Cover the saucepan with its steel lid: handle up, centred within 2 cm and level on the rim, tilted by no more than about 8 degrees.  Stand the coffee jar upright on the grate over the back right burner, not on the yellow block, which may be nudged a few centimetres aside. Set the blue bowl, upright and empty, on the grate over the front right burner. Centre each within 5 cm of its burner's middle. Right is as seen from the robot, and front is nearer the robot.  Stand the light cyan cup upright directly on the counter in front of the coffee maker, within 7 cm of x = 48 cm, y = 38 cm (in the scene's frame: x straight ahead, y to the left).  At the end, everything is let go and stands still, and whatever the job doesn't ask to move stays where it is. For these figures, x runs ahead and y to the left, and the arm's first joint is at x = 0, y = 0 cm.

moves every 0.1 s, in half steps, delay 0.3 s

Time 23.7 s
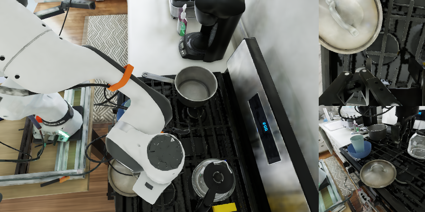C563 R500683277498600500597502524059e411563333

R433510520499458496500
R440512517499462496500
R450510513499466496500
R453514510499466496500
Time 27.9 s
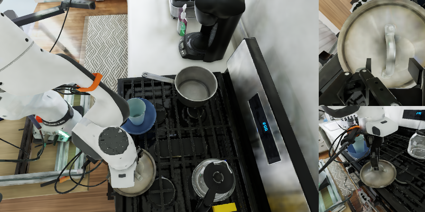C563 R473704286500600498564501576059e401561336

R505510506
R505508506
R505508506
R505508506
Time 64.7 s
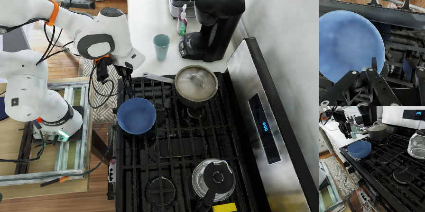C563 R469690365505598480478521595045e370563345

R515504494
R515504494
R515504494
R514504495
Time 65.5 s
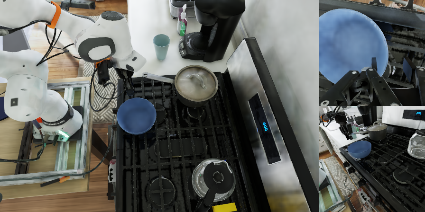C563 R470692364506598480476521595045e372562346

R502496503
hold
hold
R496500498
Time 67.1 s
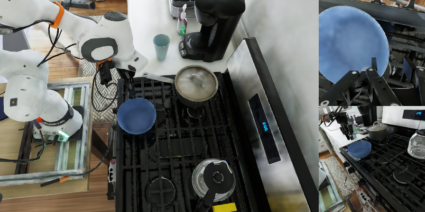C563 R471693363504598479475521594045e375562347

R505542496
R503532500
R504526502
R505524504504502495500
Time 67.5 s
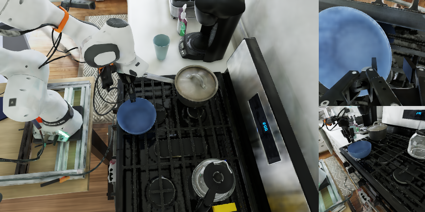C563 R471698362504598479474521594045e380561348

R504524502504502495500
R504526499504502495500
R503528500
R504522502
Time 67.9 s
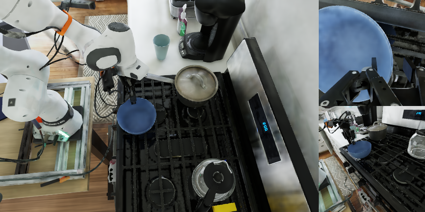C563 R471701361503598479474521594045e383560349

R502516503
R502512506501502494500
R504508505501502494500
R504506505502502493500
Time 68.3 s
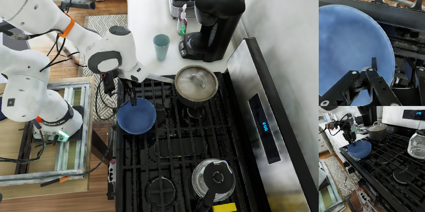C563 R471704361503598479474521594045e387560350

R504506505504502495500
R502506503
R498504501
hold
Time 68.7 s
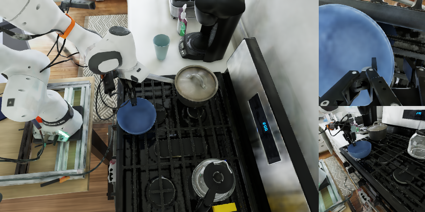C563 R471705361504598479475521594045e388560350

hold
hold
hold
hold
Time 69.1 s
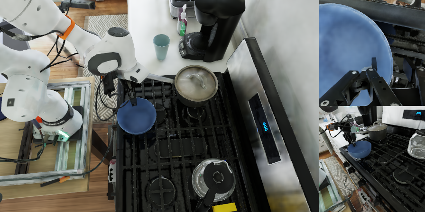C563 R471705361505598480476520595045e388560350

R502498499500500500460
R502498499500500500460
R502498499500500500460
R500498500500500500468
R500498500500500500479
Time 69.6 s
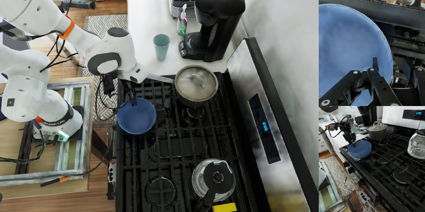C563 R471706361505598480476520595036e388560350

R500498500500498500489
R500498500500498500495
R500498500500498500495
R501498502500498500495
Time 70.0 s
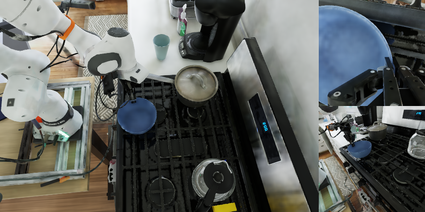C563 R471706361505598480476520595005e388560350

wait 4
R500486503
R500476503
R498456501
R497440500
R493448500
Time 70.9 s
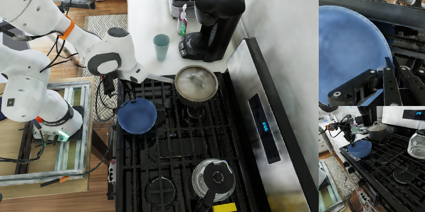C563 R471705361505598480475520595005e387560350

R492462503
R491478504
R488490504501504504495
R486496505502504506495
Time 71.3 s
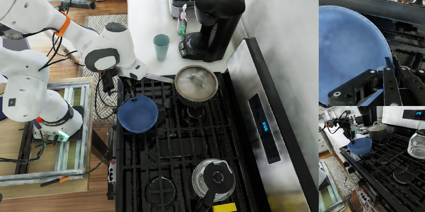C563 R473699361507598480474521594005e381561348

R486498505502504506495
R490496503501502504495
R495496504
R498496501
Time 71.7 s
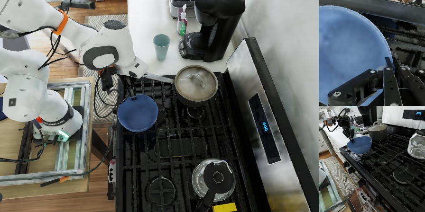C563 R472698361507598480475521594005e379561348

hold
hold
hold
hold
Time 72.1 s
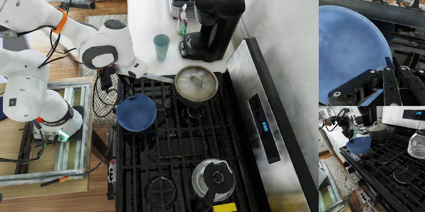C563 R471697361506598480475521595005e378561348

hold
R511500474
R520502450
R529502421
R537502402
R543502393
R545506394
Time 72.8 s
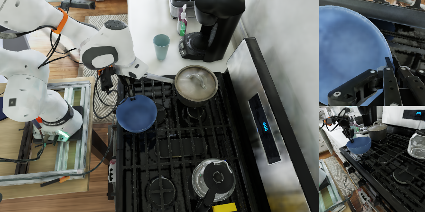C563 R472697359505598481475520595005e378561348

R548508397
R549512399
R549514399
R549514399
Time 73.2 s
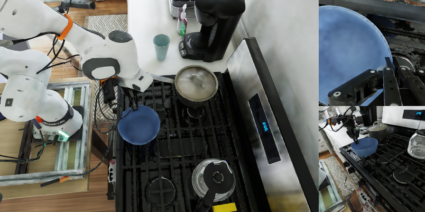C563 R475696345504598480476520595005e379561347

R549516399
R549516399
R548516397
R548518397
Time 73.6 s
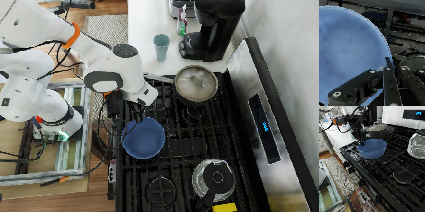C563 R480696331504598481476520595004e384560346

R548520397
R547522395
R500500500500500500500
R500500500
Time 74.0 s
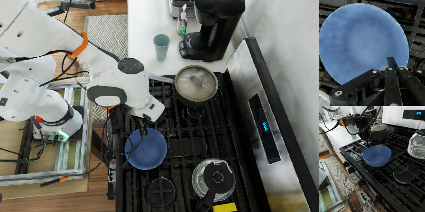C563 R485695318504598481476520595000e390560344

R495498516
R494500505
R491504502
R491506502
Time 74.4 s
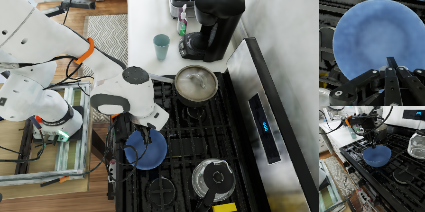C563 R488695312504598481475519595000e394560343

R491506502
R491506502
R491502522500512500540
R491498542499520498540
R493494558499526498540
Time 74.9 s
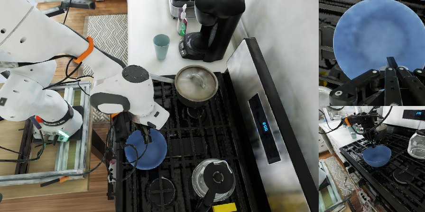C563 R488694313504598481475520595000e394560343

R495490564500528497532
R495490556500526497523
R496492538499520498513
R497494530499516498500
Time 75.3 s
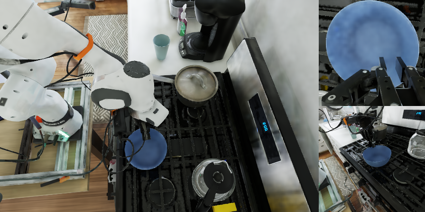C563 R487695316503598480482520596022e393560344

R496496525499514498500
R496496525499512498500
R499496526500512500500
R499496526500510500500
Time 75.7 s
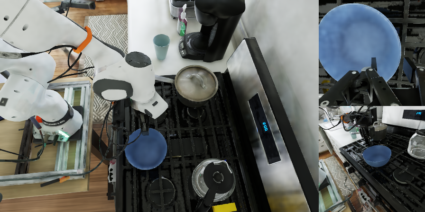C563 R487693323501598480494520598045e391560345

R499496526500510500500
R501496522499510498500
R502496516499506498500
R503496510
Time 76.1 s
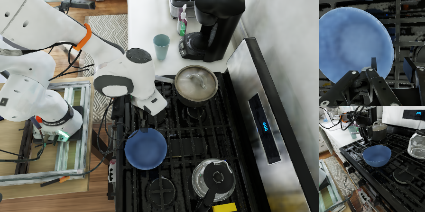C563 R486693326500598480499520598045e391560346

R502498506
R502498506
R502500506
R502500506
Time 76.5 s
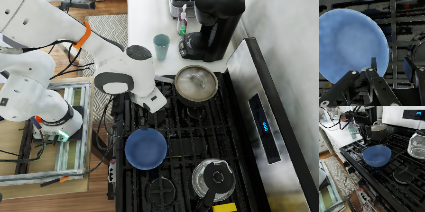C563 R486693328501598479501521598045e390560346

R501500504
hold
hold
hold
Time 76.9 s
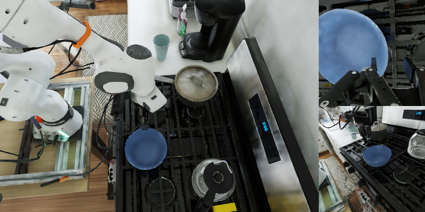C563 R487693329501598479502521598045e390560347

hold
R504516495
R507534490501500502500
R507534490
R510546487
R515548484
R517548480
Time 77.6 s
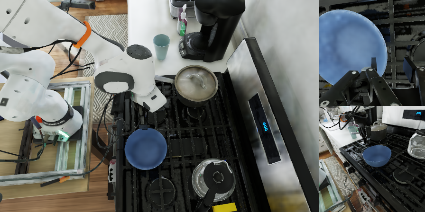C563 R486693329500598479502521598045e391560346

R518546477
R516536478
R516532481
R516528481498496497500
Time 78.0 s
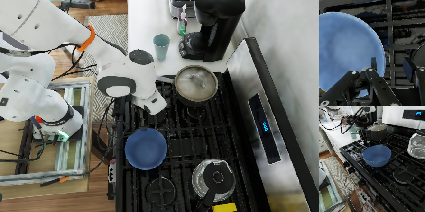C563 R486698329498598481503520598045e395560346

R516528481498496497500
R516530481498496497500
R517530480499496496500
R516526481499496496500
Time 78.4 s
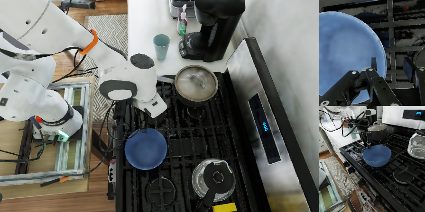C563 R486701328497598480502520598045e399560345

R517522482499496496500
R517516482499496496500
R515514484498496494500
R517512482498496494500
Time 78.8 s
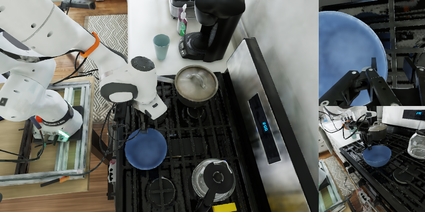C563 R486703328497598480502520598045e401560345

R515512484498498494500
R510512487
R507510492
R505506496
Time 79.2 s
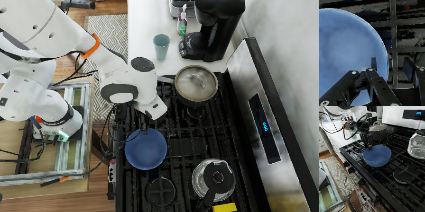C563 R487704327499598480501520598045e402560344

hold
hold
R501496502
R500496500
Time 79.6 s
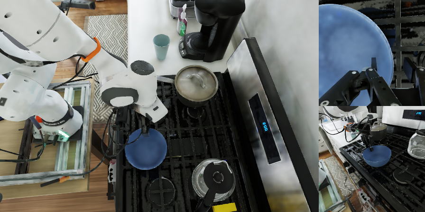C563 R487706326500598480501520598045e404561344

hold
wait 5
R498498501498500501460
R498498501498500501460
R498498501498500501460
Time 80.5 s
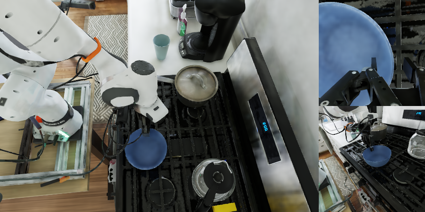C563 R488706326500598480501520598045e404561344

R498498501501500502468
R497498502501500502478
R497498502501500502488
R497498502501500502495
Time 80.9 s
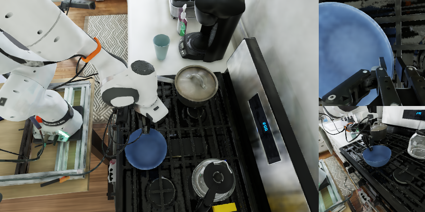C563 R488706326500598480501520598021e404561344

R497498502501500502495
R497498502501500502495
hold
hold
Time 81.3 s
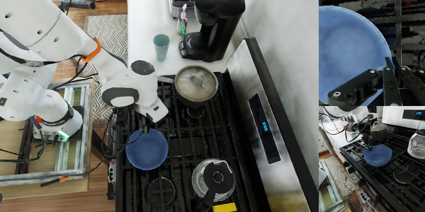C563 R488706326500598480501520598005e404561344

hold
hold
R500486500
R500476500
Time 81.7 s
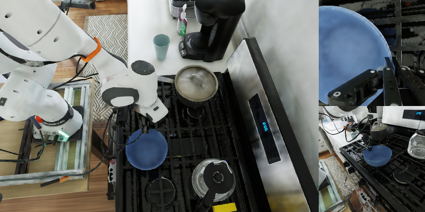C563 R488706326499598480502520598005e404561344

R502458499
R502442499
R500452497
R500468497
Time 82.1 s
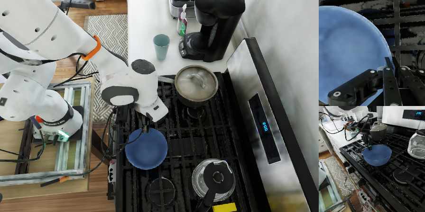C563 R487704326499598480502520598005e402560344

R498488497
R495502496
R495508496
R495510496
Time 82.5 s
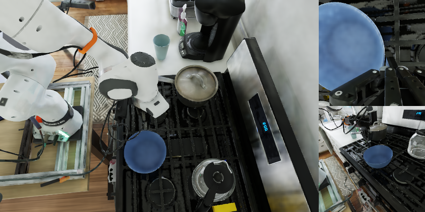C563 R488697326500598480501520598000e396560345

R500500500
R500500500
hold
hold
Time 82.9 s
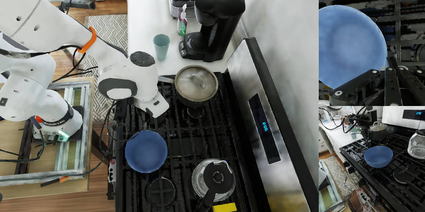C563 R488696326500598480501520598000e396560345

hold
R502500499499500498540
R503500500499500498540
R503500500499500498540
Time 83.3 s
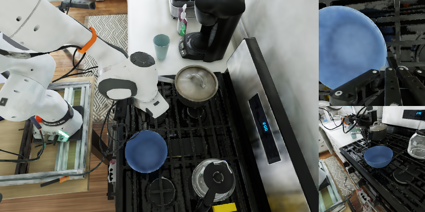C563 R488696326499598480501520598000e396560345

R502500499499500498532
R502500499499500498523
R502500499499500498513
hold
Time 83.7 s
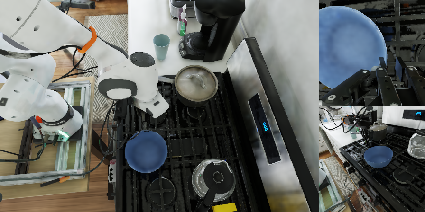C563 R488696326499598480501520598022e396560345

hold
hold
hold
hold
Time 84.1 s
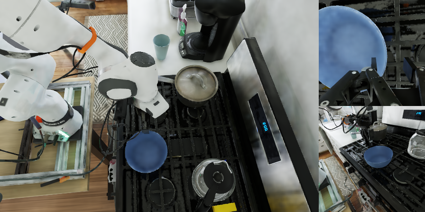C563 R488696326499598480501520598045e396560345

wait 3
R501516494496500498500
R501530492494500499500
R497540490493500500500
R498542491494500502500
R500542490
R501538492
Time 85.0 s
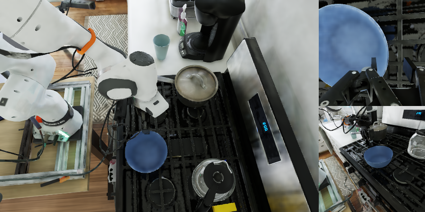C563 R488697325501597478501522597045e396560345

R502534489
R502532489
R502530489
R501530492
